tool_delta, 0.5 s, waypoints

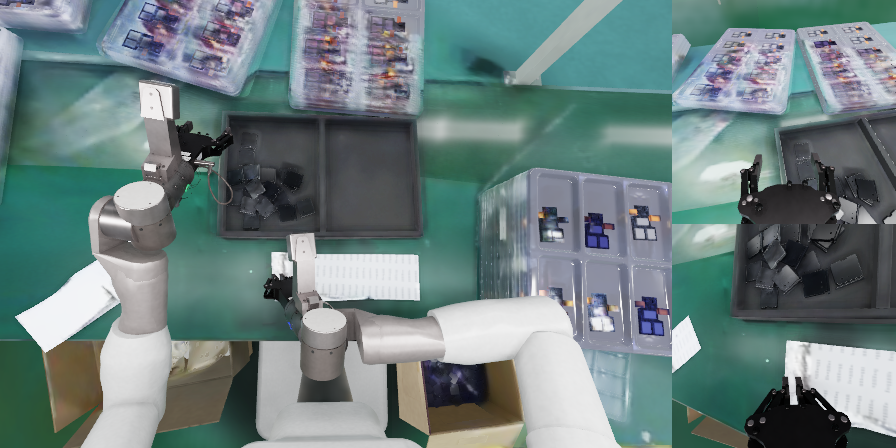R -97 696 -10, -40 84 35, 91 40 9, 9. L -231 592 287, 10 60 80, 99 3 -14, 70. Camera 751, 5 99 16, 100 -5 0

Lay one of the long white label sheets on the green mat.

R484461540495501499491
